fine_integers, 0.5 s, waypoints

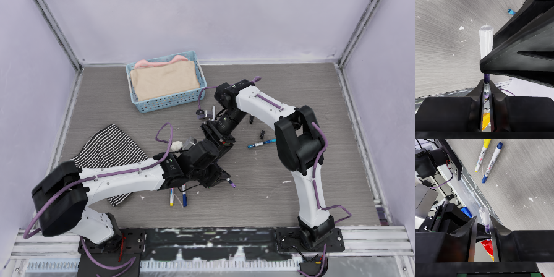R 236 -7 120, -47 61 -64, 34 -54 -77, 25. L 179 -46 114, 40 -49 -78, 46 -63 63, 8. Camera -159 -9 949, 49 1 -87, 0 -100 -2
23642,-707,12046,-21911,-6770,3778,2490,17863,-4610,11385,23575,7892,3137,820

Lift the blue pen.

27625,-4724,14546,-23594,-4661,3700,3508,17063,-4607,10985,24253,7178,2809,0
